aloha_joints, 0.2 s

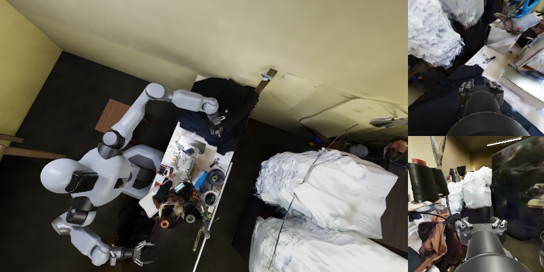R joints -98 62 72 134 41 -36 -28, 413 -331 242, 92 26 -29, 26 -97 -2, 90. L joints 147 13 -97 -65 -50 11 58, 529 497 105, 36 -43 -83, -77 -64 0, 41. Camera 532 215 1549, -7 17 -98, 94 35 0
[2.570, 0.232, -1.692, -1.135, -0.881, 0.189, 1.006, 0.46, -1.719, 1.076, 1.249, 2.337, 0.717, -0.633, -0.480, 1.00]

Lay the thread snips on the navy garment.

[2.579, 0.343, -1.682, -1.027, -0.841, 0.085, 1.108, 0.45, -1.719, 1.076, 1.249, 2.337, 0.717, -0.633, -0.480, 1.00]
